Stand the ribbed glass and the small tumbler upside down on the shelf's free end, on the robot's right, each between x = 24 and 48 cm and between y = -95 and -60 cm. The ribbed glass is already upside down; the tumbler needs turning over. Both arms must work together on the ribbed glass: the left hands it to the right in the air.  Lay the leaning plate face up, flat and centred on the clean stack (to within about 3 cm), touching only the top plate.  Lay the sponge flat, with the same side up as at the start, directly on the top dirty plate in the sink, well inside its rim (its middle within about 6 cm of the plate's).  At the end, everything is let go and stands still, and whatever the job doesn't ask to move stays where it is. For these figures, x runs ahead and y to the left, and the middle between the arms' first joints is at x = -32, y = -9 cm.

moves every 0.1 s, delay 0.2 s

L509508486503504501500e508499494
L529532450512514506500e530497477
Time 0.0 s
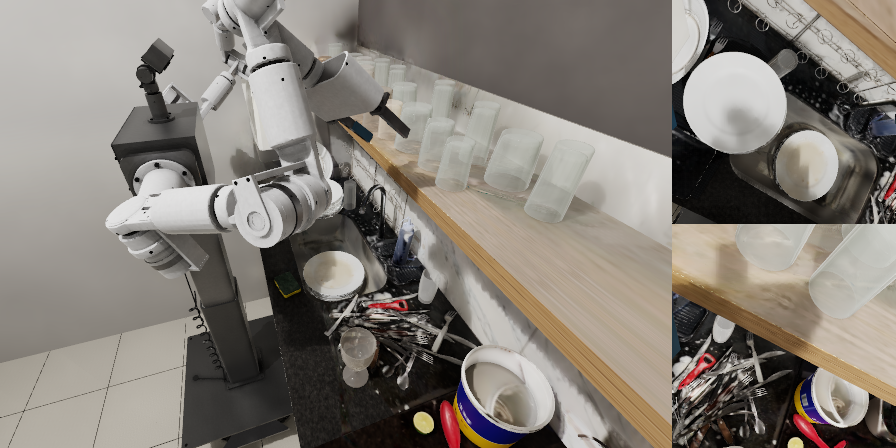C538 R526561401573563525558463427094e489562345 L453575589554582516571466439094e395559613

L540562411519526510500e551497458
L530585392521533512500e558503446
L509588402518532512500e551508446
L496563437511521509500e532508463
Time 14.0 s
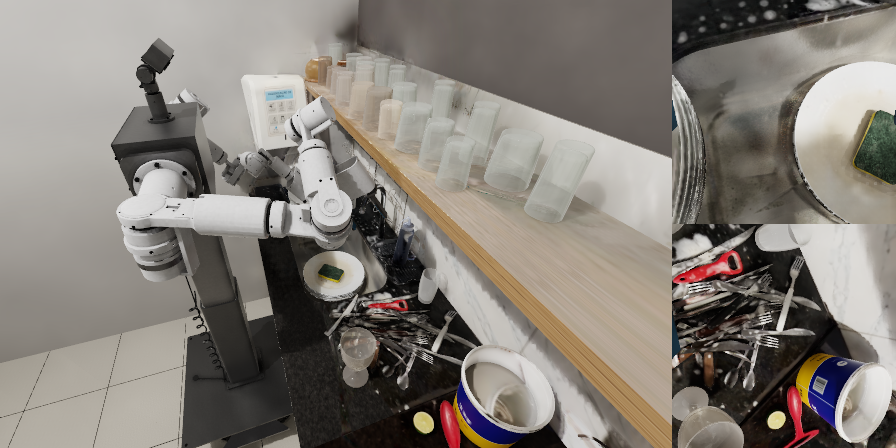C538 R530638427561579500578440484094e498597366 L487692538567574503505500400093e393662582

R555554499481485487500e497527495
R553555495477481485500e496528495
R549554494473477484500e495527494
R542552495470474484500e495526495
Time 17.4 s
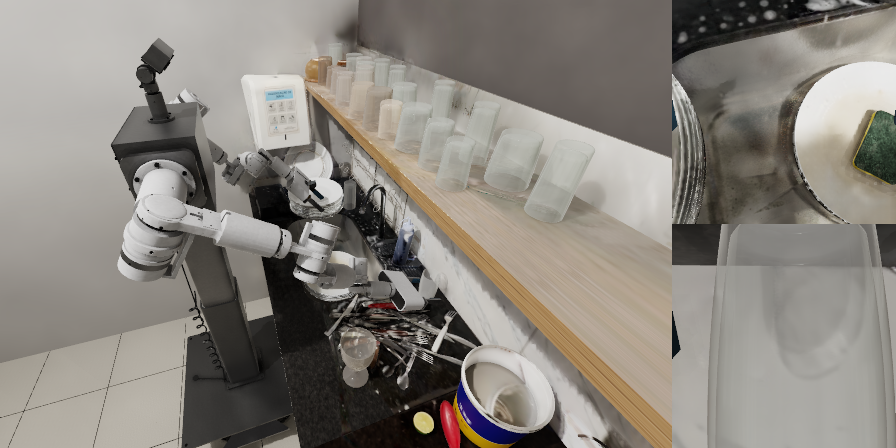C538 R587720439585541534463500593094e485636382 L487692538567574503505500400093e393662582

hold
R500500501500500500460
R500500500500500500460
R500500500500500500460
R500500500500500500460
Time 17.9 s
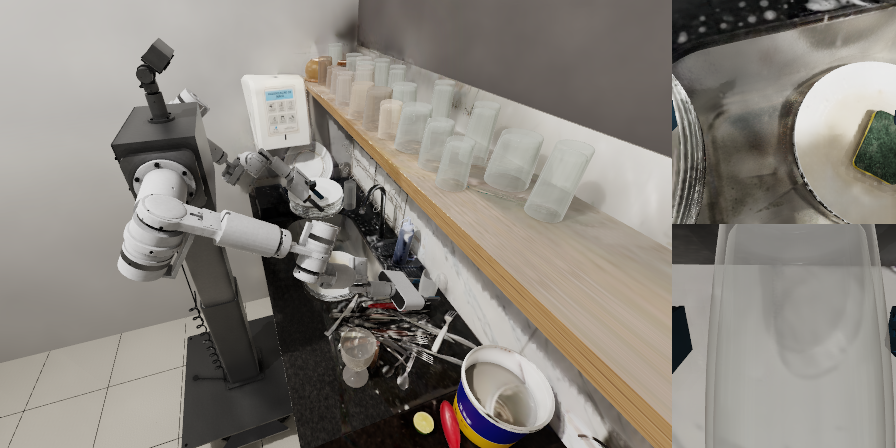C538 R587720439585541534463500593077e485636383 L487692538567574503505500400093e393662582

R500500500500500500460
R500500500500500500460
R500500500500500500460
R500500500500500500460
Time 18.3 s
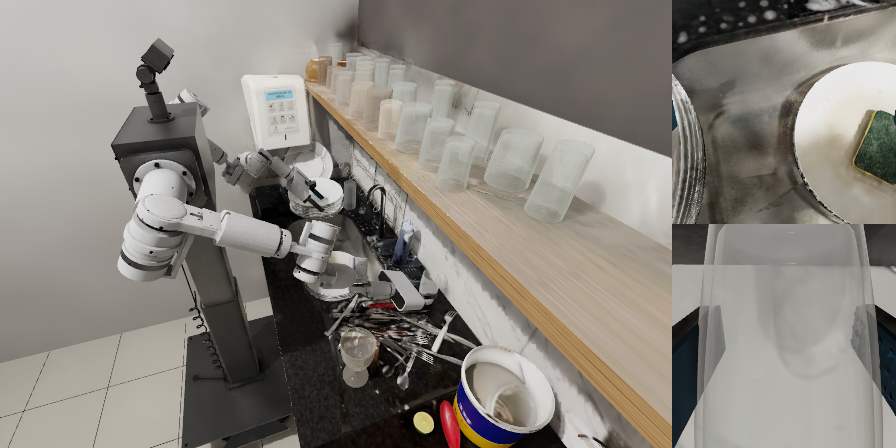C538 R587720439585541534463500593054e485636383 L487692538567574503505500400093e393662582

R500494500
R500488500
R497477497501501501490
R494468493502501501490
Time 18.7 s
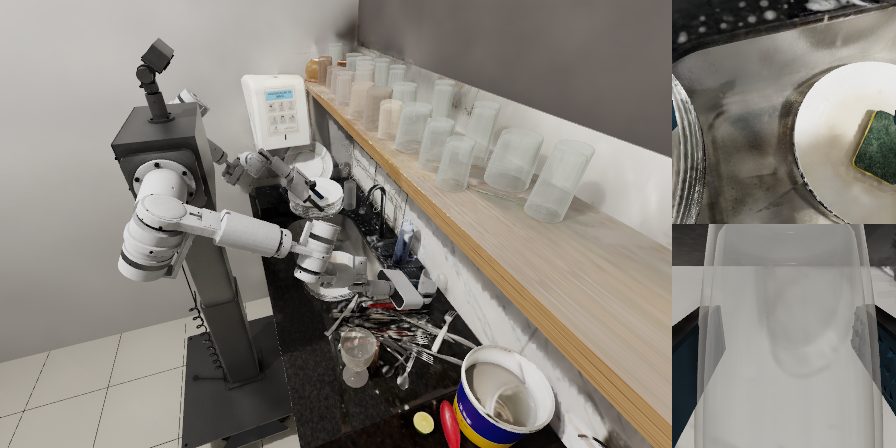C538 R586719441584541535462499593054e487632379 L487692538567574503505500400093e393662582

R484464486506503501490
R475461478508506501490
R470462475508506502490
R470462475508506501490
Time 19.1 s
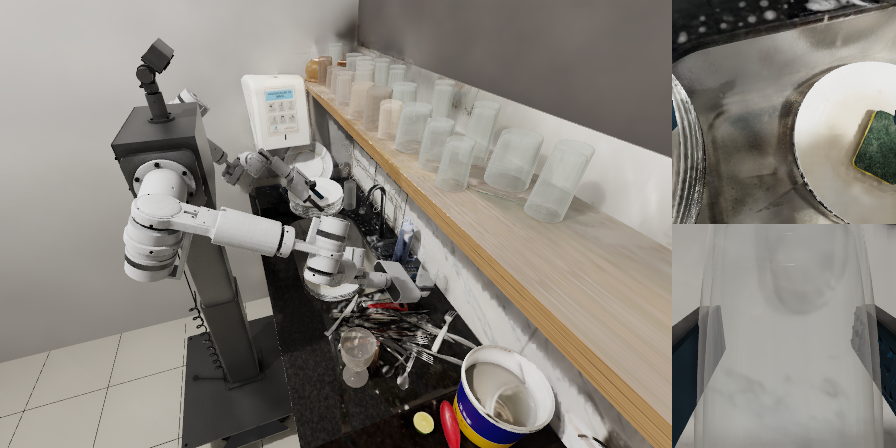C538 R580706436585541534466493594054e493622368 L487692538567574503505500400093e393662582

R470463476508506501490
R470463475508506502490
R478472481506504501490
R487482488504503500490
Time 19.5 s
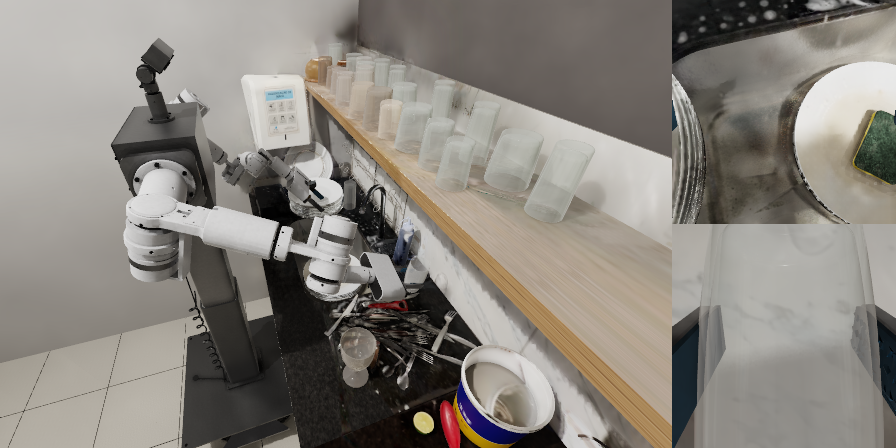C538 R567690426587539531475480595054e495611353 L487692538567574503505500400093e393662582

R493492496
R499498499
hold
hold
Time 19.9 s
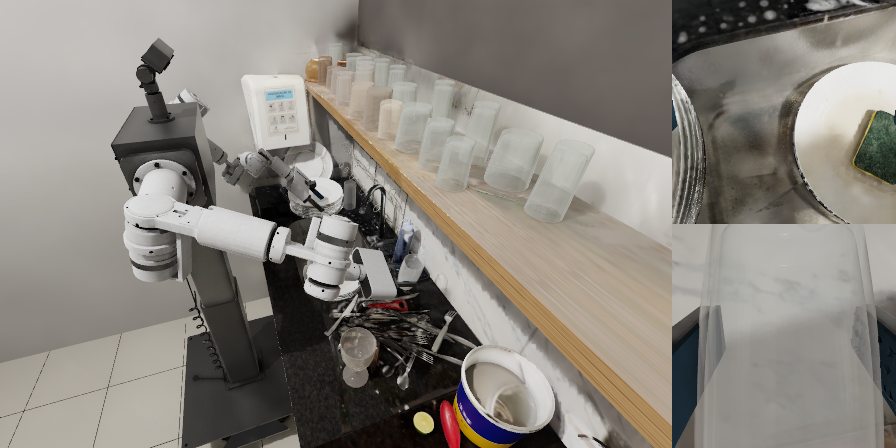C538 R561684422587538530478475594054e495607347 L487692538567574503505500400093e393662582

R500500498501500501490e500499497
R502502492504502503490e498498491
R504504484507504506490e496497484
R504505476510505508490e494495475
R505505470513507510490e491494468
